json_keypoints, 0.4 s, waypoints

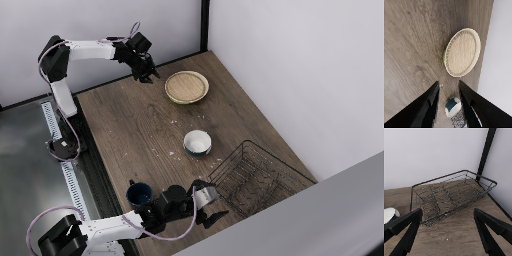R 345 -301 196, 96 -5 -28, -8 -99 -10, 88. L 397 339 142, 52 -8 -85, 84 -15 53, 33. Camera 38 -725 1232, 28 55 -79, 89 -45 0
{"right": {"points": [229.4, -294.4, 229.5, 349.1, -247.0, 201.6, 340.0, -354.5, 190.8]}, "left": {"points": [333.9, 347.9, 243.4, 418.9, 334.5, 155.6, 374.4, 342.6, 127.5]}}

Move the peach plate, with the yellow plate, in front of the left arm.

{"left": {"points": [342.3, 349.8, 233.9, 426.6, 336.6, 145.6, 382.7, 342.7, 118.1]}}
